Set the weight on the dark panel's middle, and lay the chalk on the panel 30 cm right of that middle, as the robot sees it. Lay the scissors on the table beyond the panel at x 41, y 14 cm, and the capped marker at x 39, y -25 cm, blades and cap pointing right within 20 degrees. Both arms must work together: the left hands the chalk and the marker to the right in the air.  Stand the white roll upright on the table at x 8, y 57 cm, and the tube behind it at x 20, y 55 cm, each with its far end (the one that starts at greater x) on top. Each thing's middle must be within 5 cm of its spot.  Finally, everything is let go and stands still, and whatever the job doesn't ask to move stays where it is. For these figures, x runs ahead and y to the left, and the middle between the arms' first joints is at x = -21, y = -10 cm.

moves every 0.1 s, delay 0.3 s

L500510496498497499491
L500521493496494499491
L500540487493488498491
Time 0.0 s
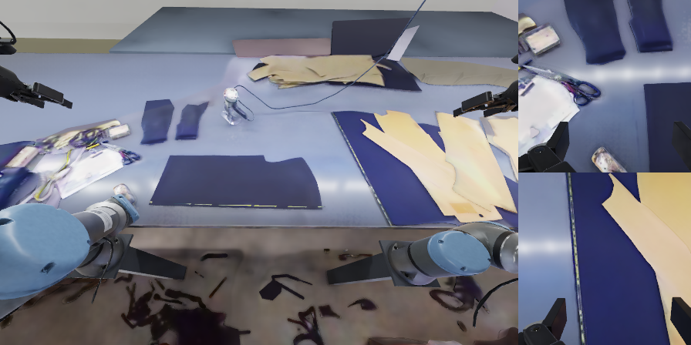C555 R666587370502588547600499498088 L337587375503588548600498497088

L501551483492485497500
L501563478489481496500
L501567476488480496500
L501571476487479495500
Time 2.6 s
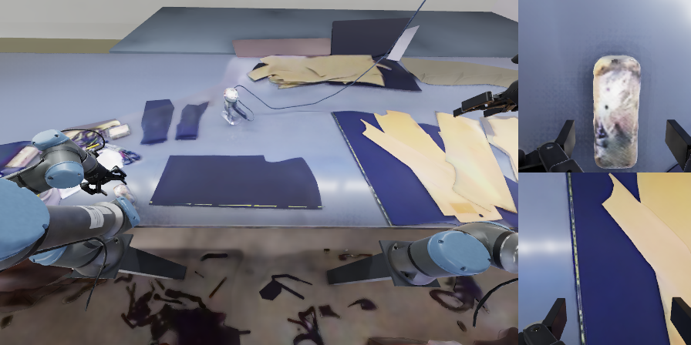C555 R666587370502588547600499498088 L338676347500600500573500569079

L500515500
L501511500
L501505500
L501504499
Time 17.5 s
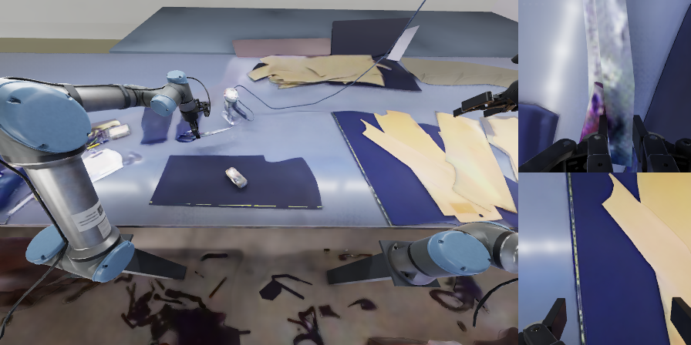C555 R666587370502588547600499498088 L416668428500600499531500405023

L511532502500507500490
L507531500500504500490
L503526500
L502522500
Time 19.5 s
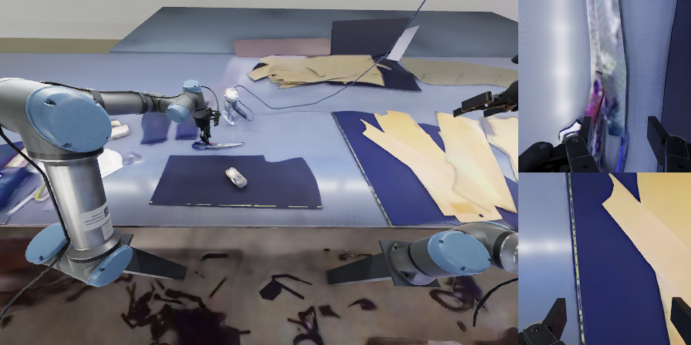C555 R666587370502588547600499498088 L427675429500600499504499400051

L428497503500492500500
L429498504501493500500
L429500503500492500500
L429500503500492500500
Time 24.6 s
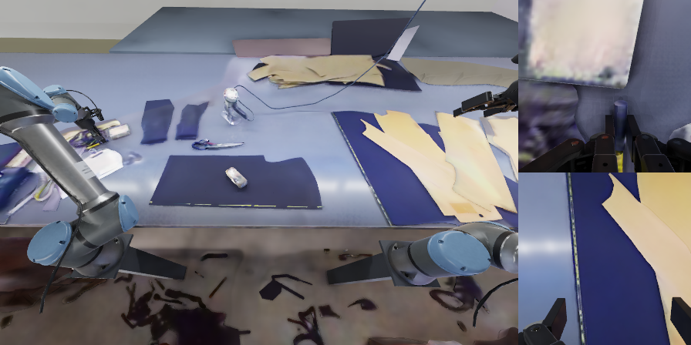C555 R665587370502588547600499497087 L266690437500600500563500422013

R436517507499504508485 L526447496498499498490
R432518508499505509495 L539451495497499497490
R428519509499505509500 L556464494495499495490
R428519509499505509500 L563475493495500495490
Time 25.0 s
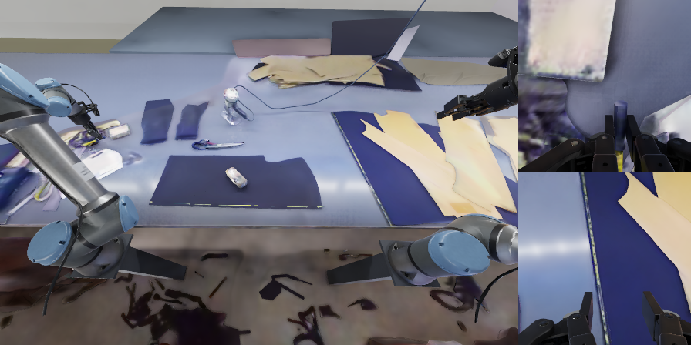C555 R651591372498589546600506494042 L270678434501600499563499422013

R427519509499505509500 L569486493494499494490
R427519509499505509500 L570489492494499495490
R428519509499505509500 L570491493493499494490
R428519508499505509500 L571492492493499494490
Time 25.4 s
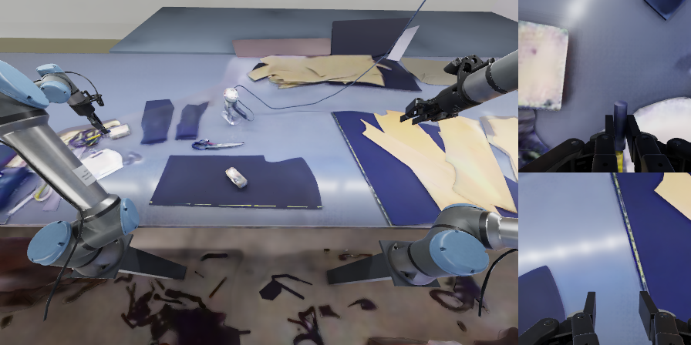C555 R624597375490588546598517488040 L290667432507599492563490423013

R428519508499505509500 L571491493494499494490
R428520509499505509500 L571491493494499495490
R428520509499505509500 L571491492494499494490
R428519509499505509500 L570492492493499494490
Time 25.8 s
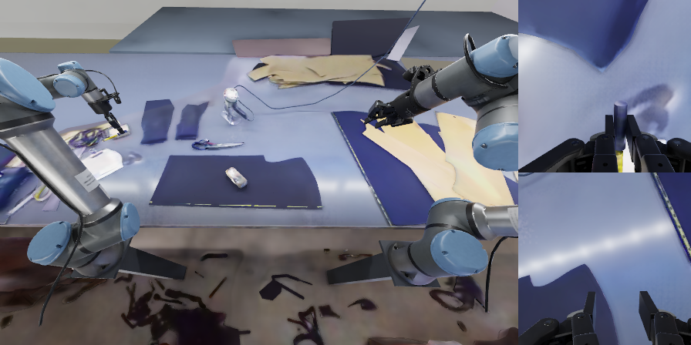C555 R597604379483587546594528481040 L316664429515598484563478426013

R427517509499505509500 L570490493494499494490
R428518509499505509500 L570491493494500494490
R428518509499505510500 L571492493494499494490
R428518509499505510500 L571491493494499494490
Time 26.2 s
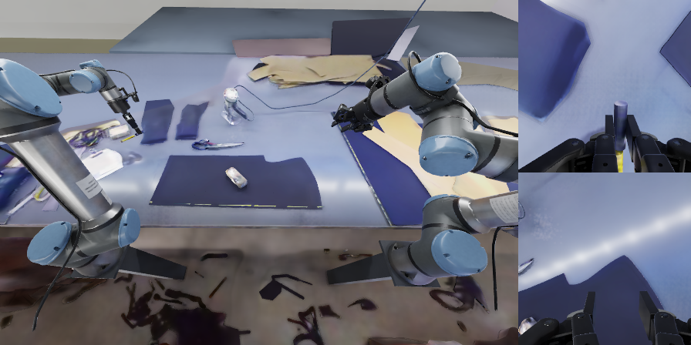C555 R574611382477586546589538475040 L339662426521595477562469428013

R427518509499505509500 L571492493493499494490
R427518508499505509500 L570492493493499494490
R427518508500505509500 L570492493493499494490
R428518509499505509500 L570492493494499494490
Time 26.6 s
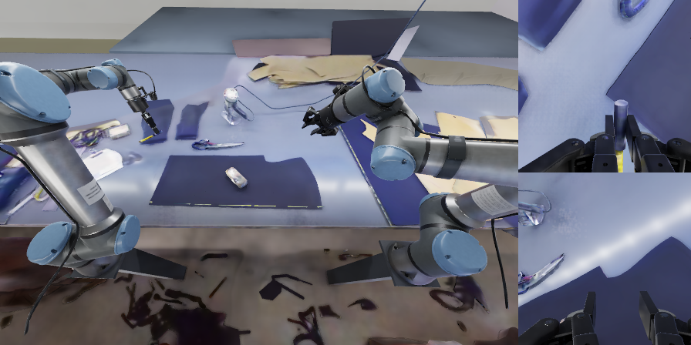C555 R548617385469583547582548469040 L366659423528591469560458432013

R428519509499505509500 L571492493494499494490
R428519509499505509500 L571492493494499494490
R427519508499505509500 L571492493493499494490
R427518509499505509500 L571492493493499494490
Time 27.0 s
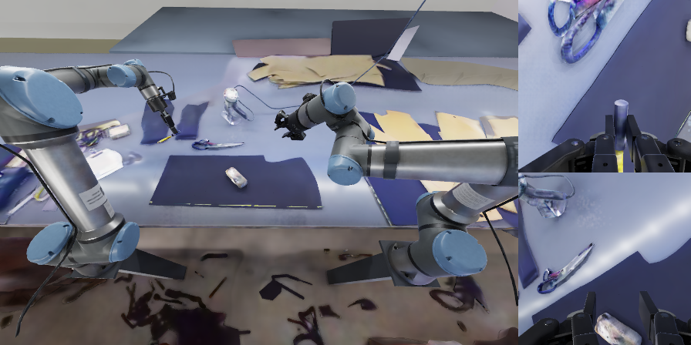C555 R517625389462579548573558463040 L395656420537585461557447437013

R428519509499505510500 L570493493493499494490
R428519508500504510500 L569493493494499494490
R431519508499504509500 L566493494494499495490
R433517508499504508500 L564492494494499495490
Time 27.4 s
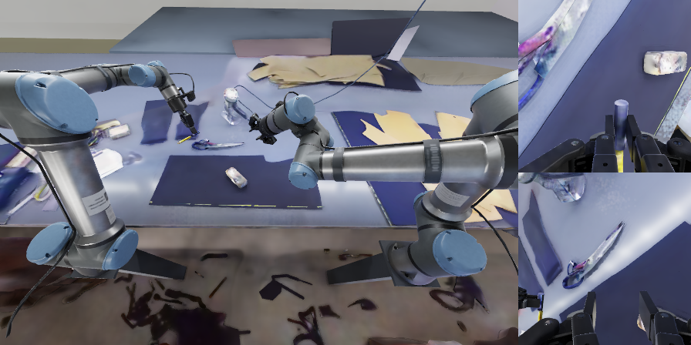C555 R491631393456575550563565458040 L421653417543578454553437443013

R444515507499504507500 L554494495495500496490
R452513505500504506500 L545495495496500496490
R466510503500503504500 L532496497497500497490
R474507502500502503500 L524496498498499498490
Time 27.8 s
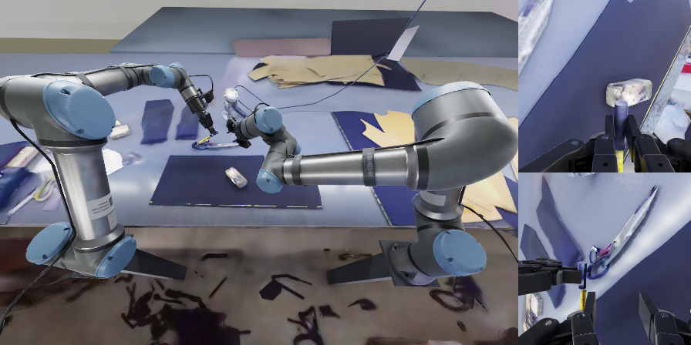C555 R468637396451570552554571454040 L443651415548572450550430449013

R488504501 L512498499
R495502500 L505499500
hold
hold
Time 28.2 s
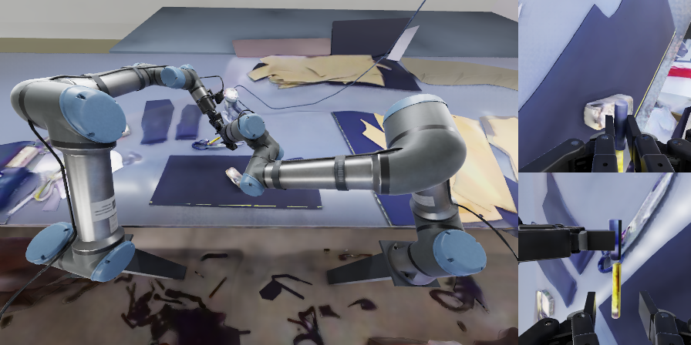C555 R453641398449567554547574452040 L457649413551567447547426452013

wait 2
R495508503
R491515505
R487520509
R487519511
R488517512
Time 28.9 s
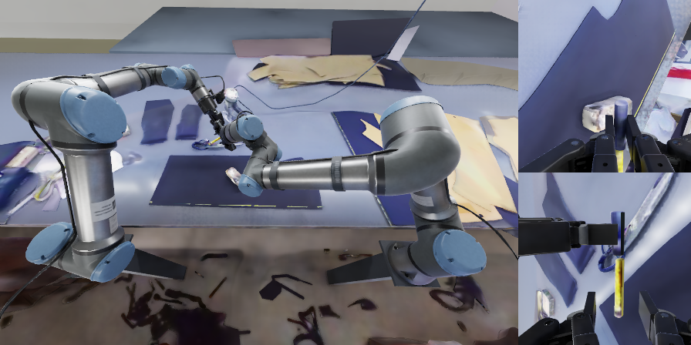C555 R452643398449567554547574452040 L458649413552567447547426452013

R490514511
R493509508
R496506506
R498503504
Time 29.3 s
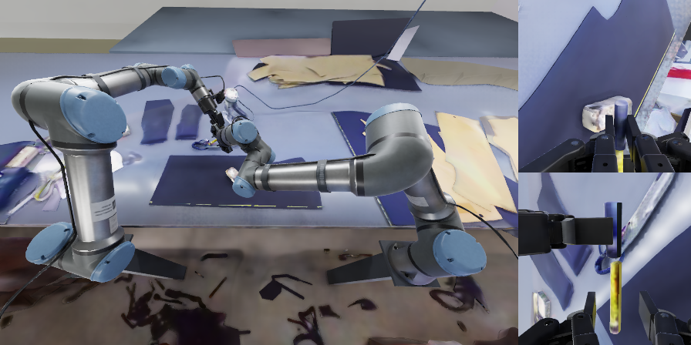C555 R447650401449567554547574452040 L458649413552567447547426452013

R499502504
R499501502499500500460
R500501502499500500460
R500500501499500500462
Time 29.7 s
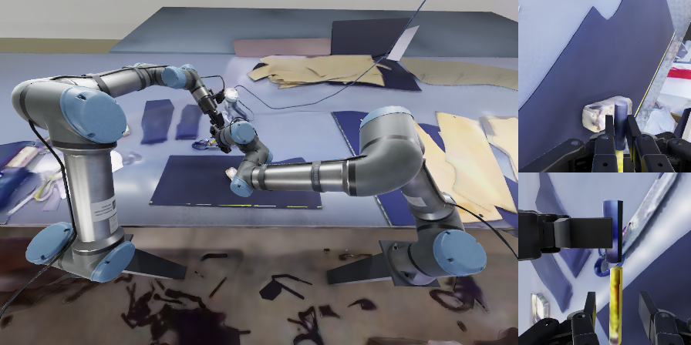C555 R446652403449567554547574452040 L458649413552567447547426452013

R500500502500500500478
R500500501500500500490
R500500501500500500490
R500500501500500500490
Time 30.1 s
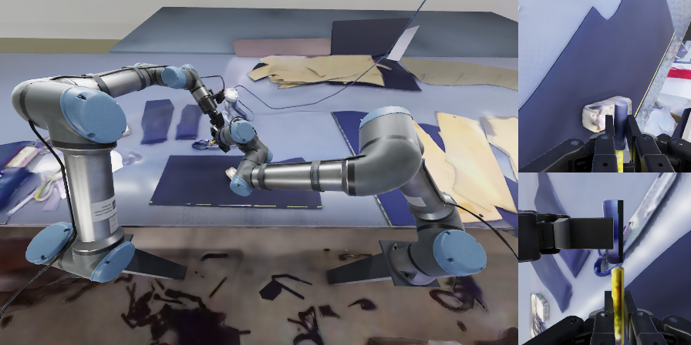C555 R445652403449567553547574452011 L458649413552567447547426452013

hold
L500500499500500500529
L500500499500500500529
L495493505500500500529
L490485511500500499520
R508494495 L476475519501501500513
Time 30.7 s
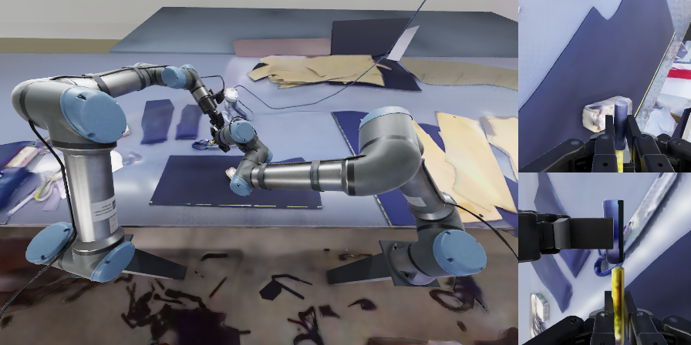C555 R445652403449567553547574452011 L458649413552567447547426452018

R515488491499501500490 L466472522501502500506
R534490496494506498490 L448481512504506501506
R546496503489510496490 L437494499507509501500
R561508515485514494490 L430506485509512502500
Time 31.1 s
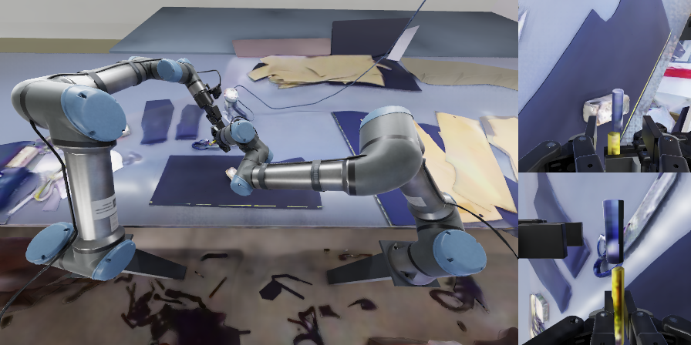C555 R446652403449567553547574452011 L454644416552567447547426452042

R566513520483515493490 L431508482510512502500
R568517524482517493490 L431511480510513502500
R568516523481517493490 L430510480511513502500
R568517523481517493490 L430510480511513502500
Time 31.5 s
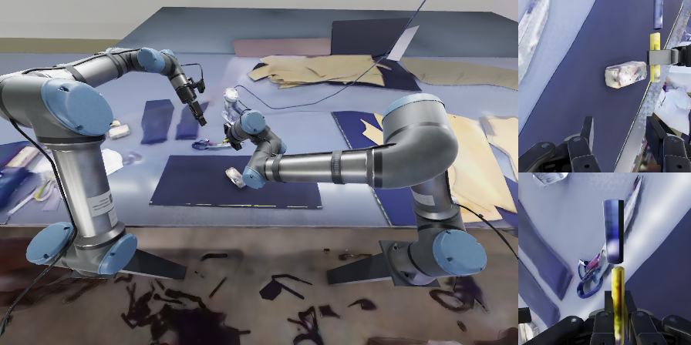C555 R465652405460577549543563436011 L430641417544573447541431440048

R569517523481516492490 L430510480510512502500
R567516523482516492490 L431511481510512502500
R565514523482516493490 L431511480510512502500
R561514522483515494490 L431511480510513502500
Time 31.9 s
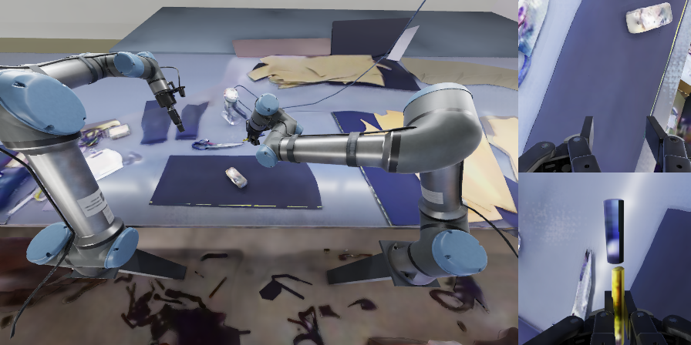C555 R490659414477591535532541415010 L404645410534580451532441425048

R558515520484515494490 L431511480510513502500
R551520517486513494490 L430511480510513502500
R545524515488511494490 L431511480510512502500
R532531511491507496490 L431511480510512502500
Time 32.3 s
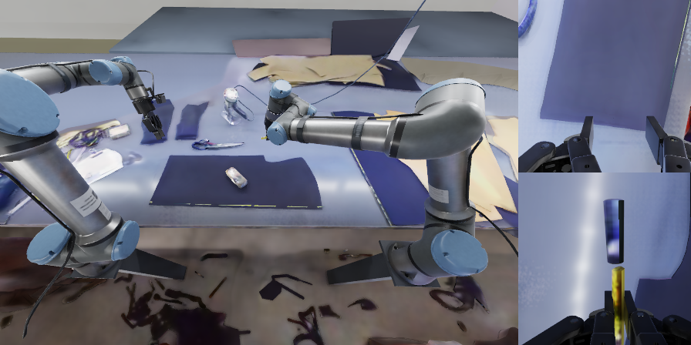C555 R514665422491598516517518403010 L379649403524587457520452415048

R523534508494506497490 L431511480510512502500
R512534504496504499490 L430511480510513502500
R508533502498502499490 L431511480510513502500
R503528500 L431511480510513502500
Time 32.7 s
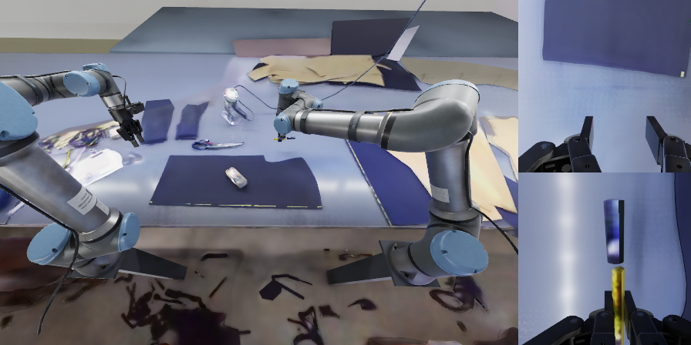C555 R529675427499600503505503400010 L353654395516593466507464407048

R502524499 L431511480510512502500
R501517500 L431511480510512502500
R501514500 L432511480510513502500
R501507500 L432512480510513502500
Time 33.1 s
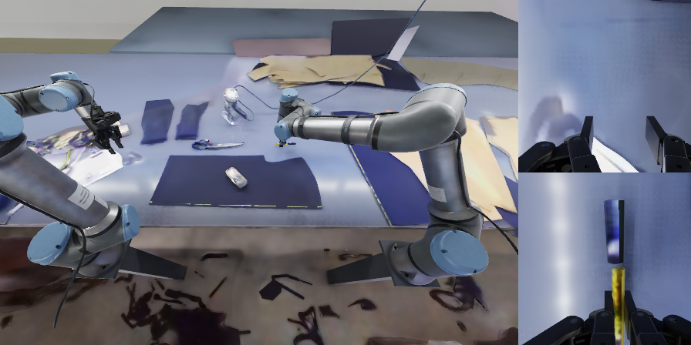C555 R532686428500600500502500400010 L327658388509597476492477403048

R501504499 L432513480510513502500
R500500499500500500532 L436517481509511502500
R500500499500500500532 L440520482509511502500
R500490499500500500532 L454524486507508501500
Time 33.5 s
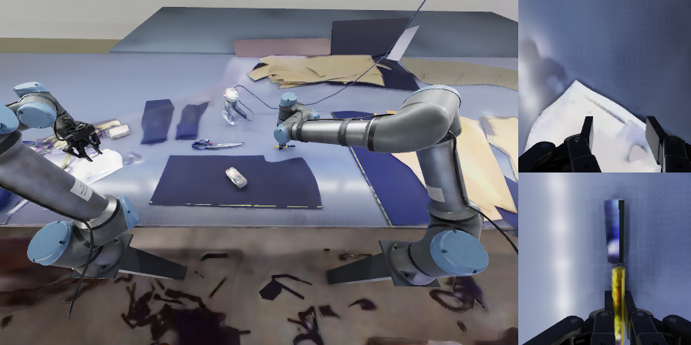C555 R532690428500600500502500400010 L305661382504599486478487403048

R500480499500500500520 L464526489505507501500
R500462500500500500508 L481524494502504500500
R499452501 L489521496
R499451501 L498512499
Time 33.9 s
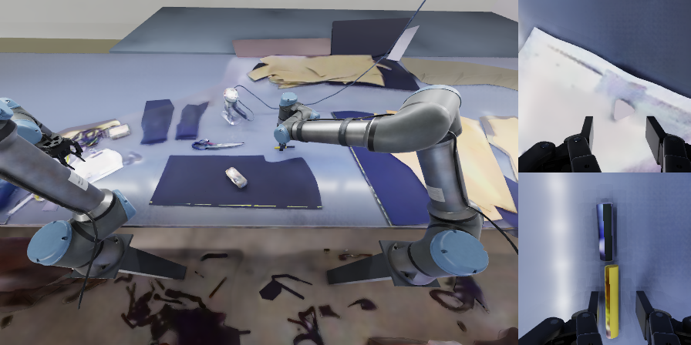C555 R532690428500600500502500400034 L283668376500600498465498406048

R499456500 L499505499
R500466500
R500473500
R499486500
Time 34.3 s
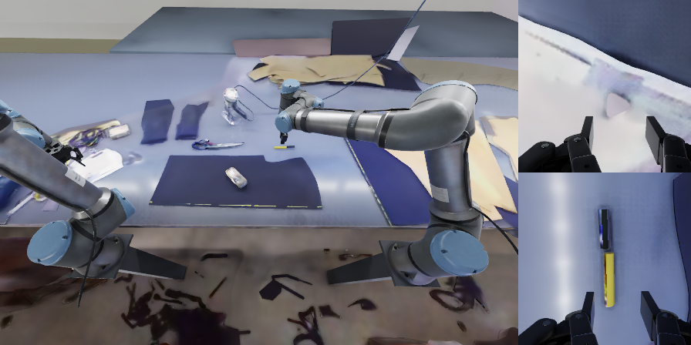C555 R532674428501600500502500400042 L277676374500600499462499408048

R499493500
R499498500
R500498500
R500498500
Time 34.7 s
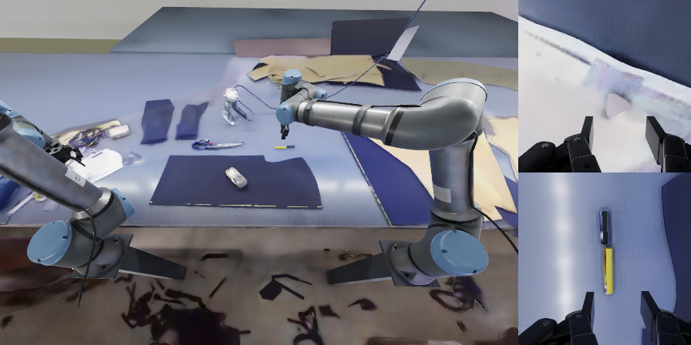C555 R532666428501600500502500400042 L277676374500600499462499408048

R500498500
hold
hold
hold
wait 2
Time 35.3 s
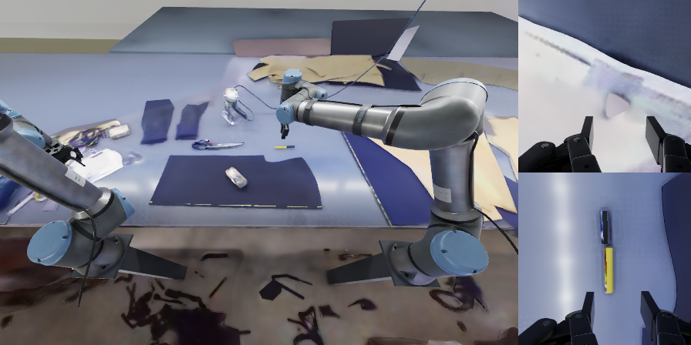C555 R532665428500600500502500400042 L277676374500600499462499408048

L500509499501502500500
L500518498501504500500
L499525498501505500500
L499525499500504500500
L500522499
L500520500
L500514500
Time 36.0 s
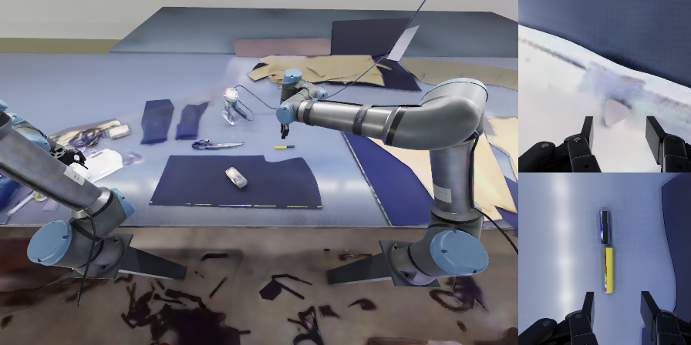C555 R532665428500600500502500400042 L277682374500600500457500410048

L500510500
L500505500
L500504500
L500502500500500500460
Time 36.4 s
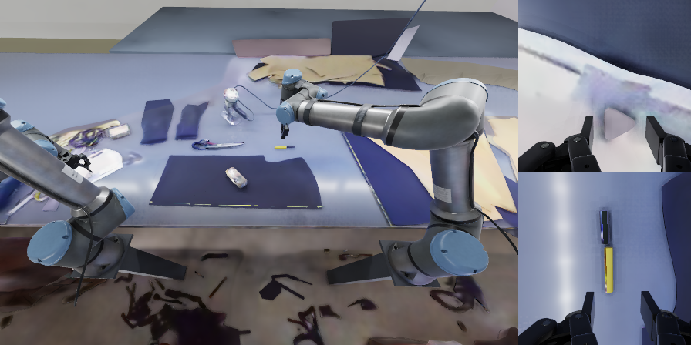C555 R532665428500600500502500400042 L277688374500600500456500410048

L500502500500500500460
L500501500500500500460
L499501500500500500468
L500501500500500500473
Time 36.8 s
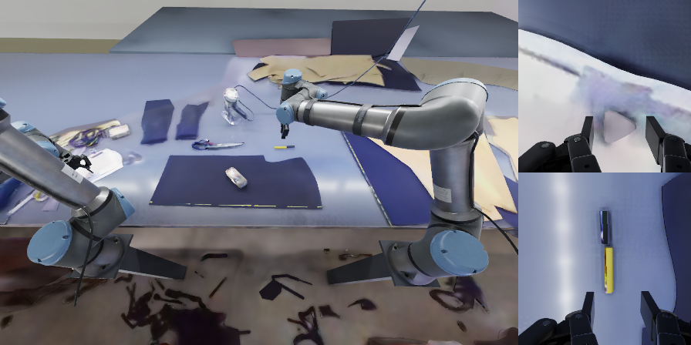C555 R532665428500600500502500400042 L277689374500600500456500410048

L500501500500500500473
R495498498502499502510 L500490500500500500473
R490495496505498503510 L500480500
R484492493508496504509 L506461502499501499490
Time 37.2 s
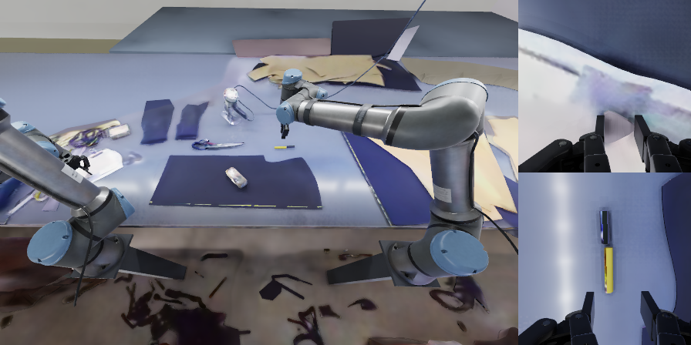C555 R532665428500600500502500400042 L277689374500600500456500410028

R482491492509496504500 L513451503498501497490
R478489490512495505500 L535451507495501493490
R475488489513494506500 L552460510493501489490
R470486487515492507500 L566471512491502486490
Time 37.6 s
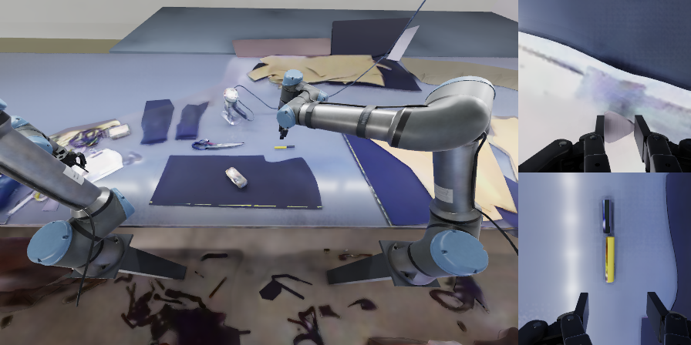C555 R528663427496600507505507400052 L279681373502600499456500410028

R469485487516492508500 L568476512490502485490
R467484486517492509500 L570480512490502484490
R467483486518492509500 L570480513490502484490
R467483485518491508500 L570481513490502484490
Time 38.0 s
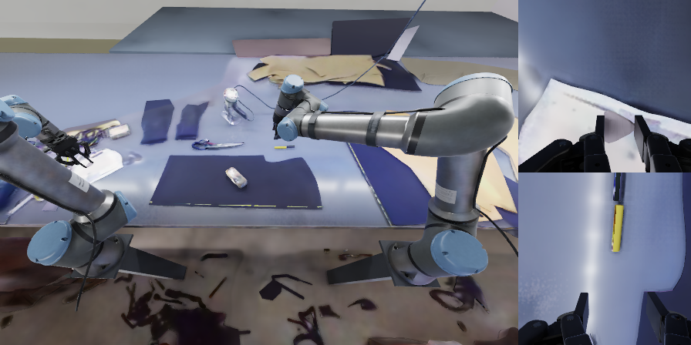C555 R521659423489597521511522403052 L295668376514599491454499411028

R467483484518492508500 L570481513490502485490
R467483485517492508500 L570481512490502484490
R466483485517492509500 L570480512490502484490
R467483485517491508500 L570480512490502484490
